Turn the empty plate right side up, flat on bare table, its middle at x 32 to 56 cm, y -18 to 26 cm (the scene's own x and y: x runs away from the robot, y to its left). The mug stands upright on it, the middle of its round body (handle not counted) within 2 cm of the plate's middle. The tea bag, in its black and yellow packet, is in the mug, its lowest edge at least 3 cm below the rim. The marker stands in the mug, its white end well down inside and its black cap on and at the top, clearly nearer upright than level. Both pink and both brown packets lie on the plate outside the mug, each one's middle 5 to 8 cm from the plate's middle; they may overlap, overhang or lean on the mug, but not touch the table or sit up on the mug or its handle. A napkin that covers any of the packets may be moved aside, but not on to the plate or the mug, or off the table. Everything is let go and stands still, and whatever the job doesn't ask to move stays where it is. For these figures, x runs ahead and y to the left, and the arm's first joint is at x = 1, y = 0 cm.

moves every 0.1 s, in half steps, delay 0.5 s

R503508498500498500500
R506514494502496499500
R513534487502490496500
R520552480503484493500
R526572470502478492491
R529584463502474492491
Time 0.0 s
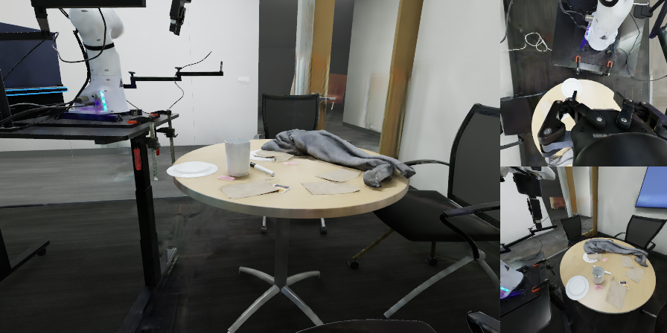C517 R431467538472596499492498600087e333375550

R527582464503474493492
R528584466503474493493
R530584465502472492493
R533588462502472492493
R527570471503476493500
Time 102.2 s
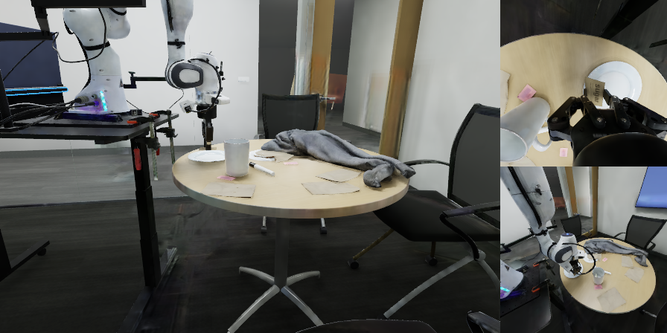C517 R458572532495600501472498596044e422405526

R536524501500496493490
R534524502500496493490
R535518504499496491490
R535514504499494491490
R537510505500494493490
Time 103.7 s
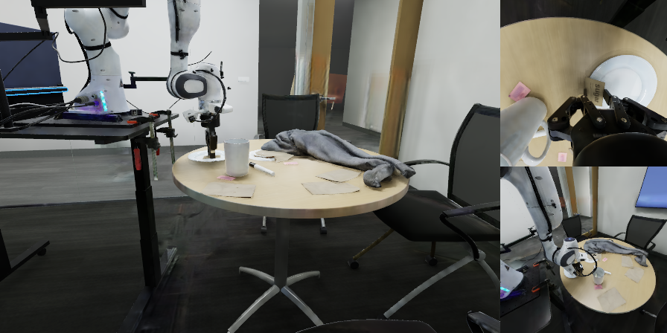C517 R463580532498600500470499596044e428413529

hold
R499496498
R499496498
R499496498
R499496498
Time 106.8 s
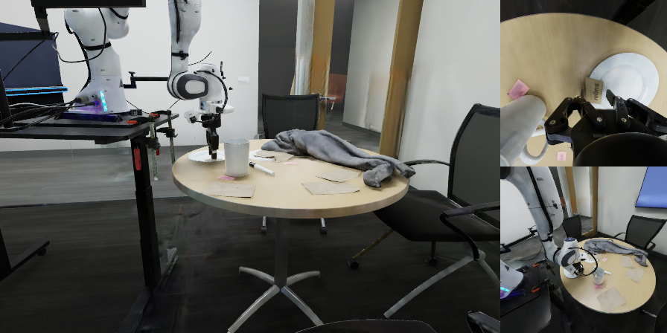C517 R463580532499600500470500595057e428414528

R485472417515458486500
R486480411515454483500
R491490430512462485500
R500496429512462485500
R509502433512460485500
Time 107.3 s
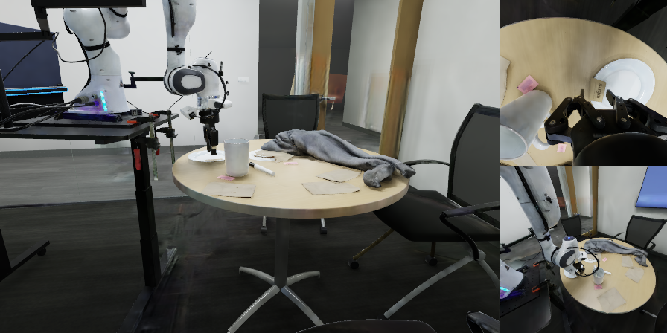C517 R463575527501600501461499592057e423410523

R518506446513462487500
R531510433514464484507
R541514422514464481507
R548516430514468481505
R562518425516470480505
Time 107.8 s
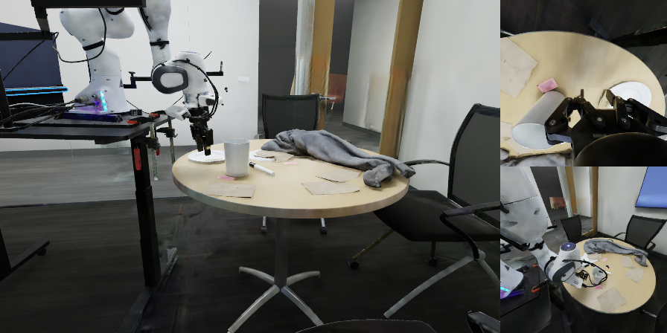C517 R458571509506599509439497579057e406409500

R573522425516470480505
R573520440514476481505
R583524445513478483500
R584528454511482484500
R581526463509484485500
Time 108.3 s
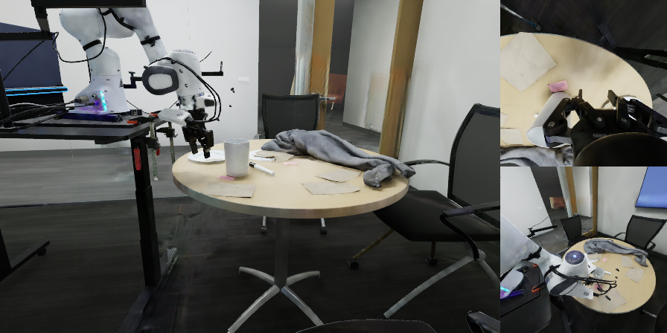C517 R458571496508598516424496565065e391415485

R578526470510488486505
R571526474509492487505
R565524475507494489505
R554520477507496489500
R549518483505498490500
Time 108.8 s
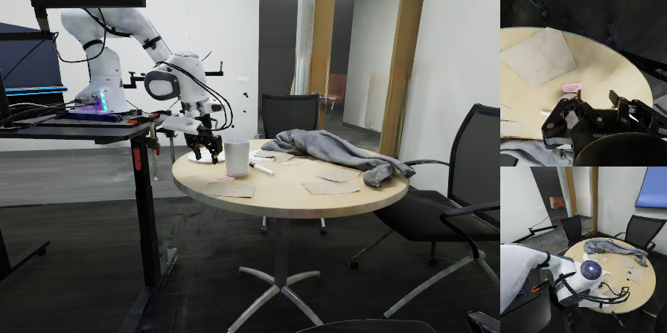C517 R466573487510597521415497553070e384425478

R546518487504500491500
R546516490505500492500
R545516493503500493500
R541514490503500493500
R539512490503500493500
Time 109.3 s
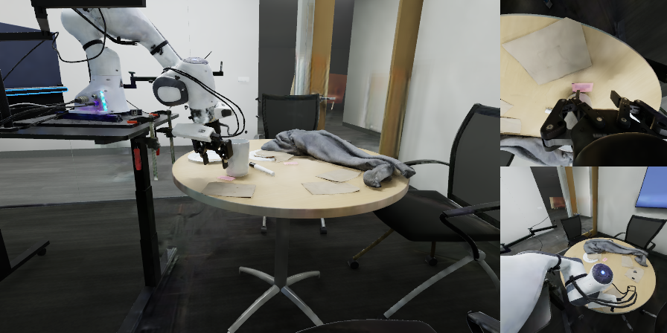C517 R473577484511596525412498548076e385433475

R536514489503502493500
R532512487503502493500
R527510487503502493500
R525508487503502493500
R525508487503502493500
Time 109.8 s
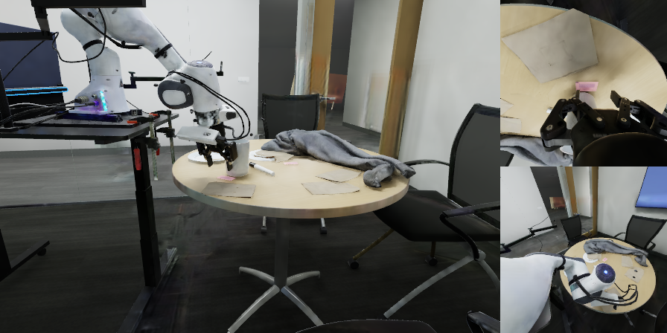C517 R476578485511596525412498548076e387435475

R522506486503502493500
R522506486503502493500
R521506489503502493500
R517504494503500493500
R511502498
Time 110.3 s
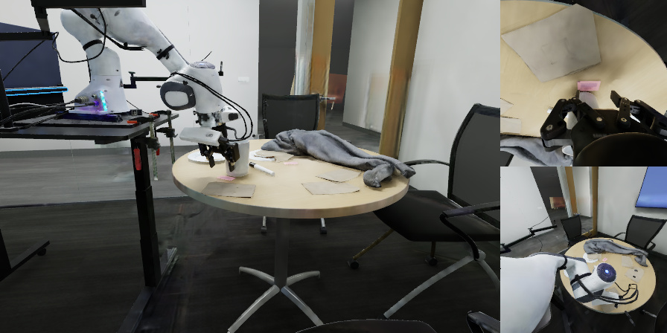C517 R478579485511596525412498548076e388436476

R506500501
hold
hold
R497496499
R497496499
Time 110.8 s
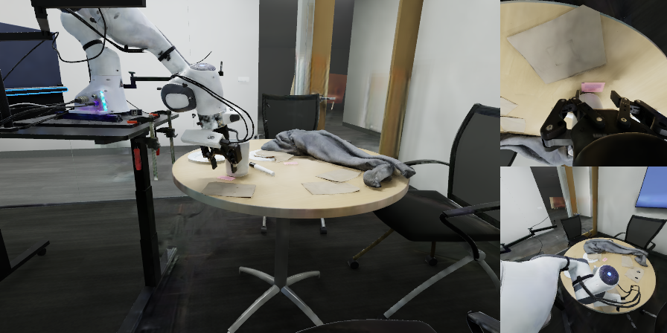C517 R480580484513596526412499548076e388438475

R497498502
R498498504
R496498505
R498498504
hold
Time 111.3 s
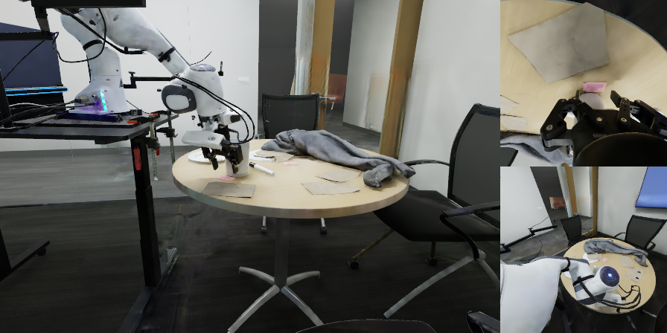C517 R481580483514595527412500548076e387440475

hold
hold
hold
hold
R499504498
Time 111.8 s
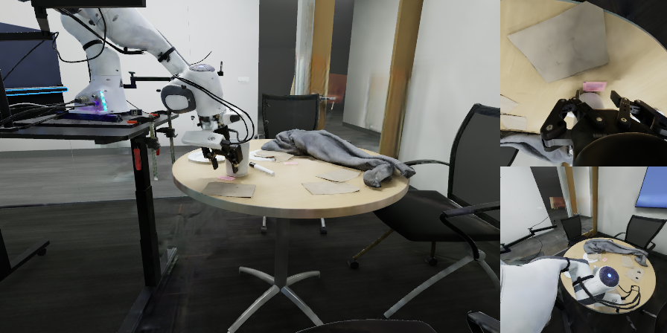C517 R481580484515595527412500548076e387440475

R500510500
R500514500497498499500
R501520502
R503526501497496499500
R503530501
R503532498
R507534496
R507534493
R508534490
R508534490
R510534489
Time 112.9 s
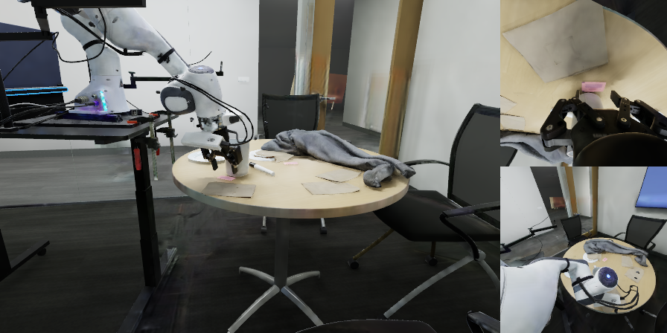C517 R480581485515595527412500547076e387440475

R510534489
R510534489
R509534492
R509534492494496499500
R508534490496496500500
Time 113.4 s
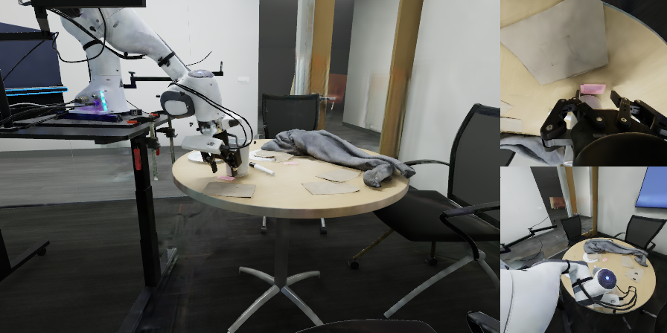C517 R480584485515595528412500547076e388442475

R508534490
R508534490
R506534491
R506538491
R506542491
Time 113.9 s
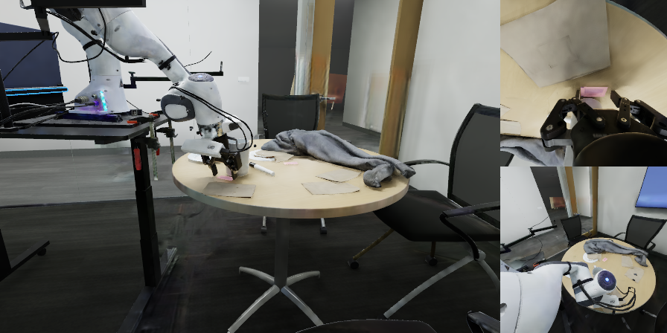C517 R480586485515595528412500547076e388444475

R500500500500500500500
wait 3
R498502501500500500460
R498502501500500500460
R500502500500500500460
R496504500498500501460
R496504500498498501460
R497504499498498501460
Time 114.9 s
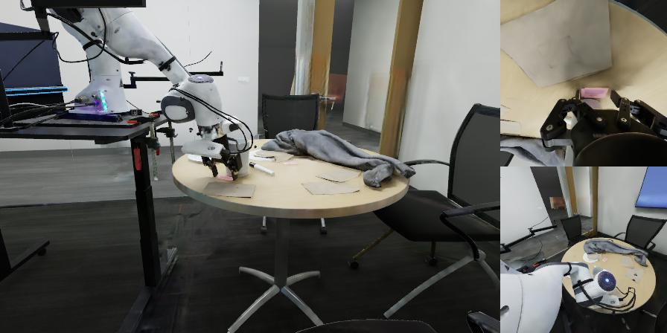C517 R480587485516595528412501547074e388445474

R498504497498498501460
R498504497
R498504497
R498504497
R498502497
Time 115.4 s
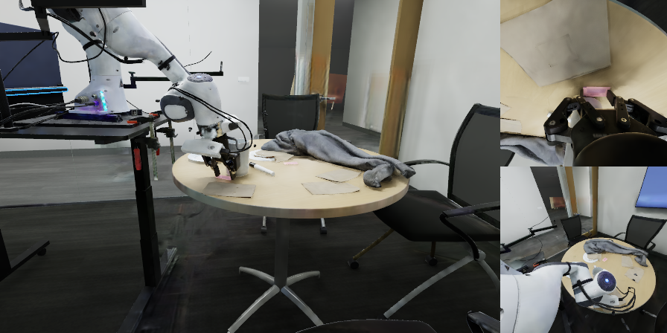C517 R480586486516594529412501547060e388444474

R498502497
R498502497
R498502497
R498502497
R498502497
R498502497
R498502497
R498502497
R497500495
R497496495
R492484491
R488474489
R476456489498502501490
R462442493499504503490
R446432508499510503490
R435428525500516504490
R430434549500522504490
R427442568499528506490
